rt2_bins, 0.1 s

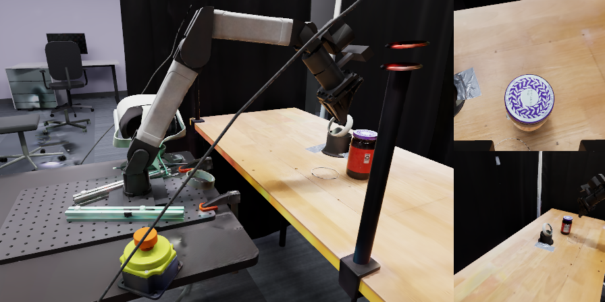R 531 -57 176, 66 -10 -74, -14 -99 1, 17. Camera 8 -718 398, 28 89 -37, 95 -30 0

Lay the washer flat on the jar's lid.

0 128 128 128 128 128 128 229
